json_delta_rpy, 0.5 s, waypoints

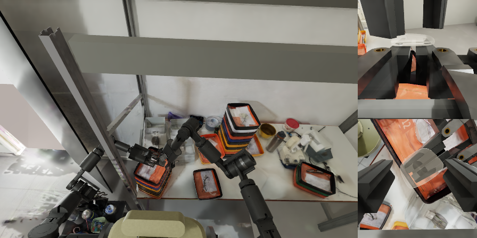R 445 24 379, 7 30 -95, 75 61 25, 55. L 450 30 351, -22 -92 -31, -97 23 0, 4. Camera -56 -48 1344, 66 -1 -75, 3 -100 3

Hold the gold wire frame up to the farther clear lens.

{"right": {"position": {"x": -12.2, "y": -108.9, "z": 2.1}, "rotation": {"roll": -3.9, "pitch": 0.8, "yaw": 8.1}, "grip": 0.73}, "left": {"position": {"x": 0.0, "y": 0.1, "z": 0.0}, "grip": 0.08}}
